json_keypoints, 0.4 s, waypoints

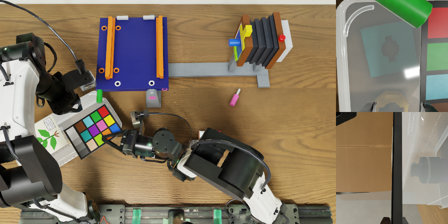R 212 200 108, 19 98 -4, -1 -4 -100, 3. L 300 285 148, -1 -26 -97, -82 -55 16, 24. Camera 22 31 890, 33 -1 -94, 0 -100 1
{"right": {"points": [188.8, 81.9, 112.5, 212.2, 199.9, 119.1, 212.1, 199.1, 96.5]}, "left": {"points": [300.9, 316.7, 263.8, 281.4, 273.4, 151.4, 317.7, 297.5, 144.4]}}

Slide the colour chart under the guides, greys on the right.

{"right": {"points": [171.1, 74.5, 118.8, 194.7, 192.5, 122.2, 194.6, 191.4, 102.2]}, "left": {"points": [300.9, 316.7, 263.8, 281.4, 273.4, 151.4, 317.6, 297.5, 144.4]}}
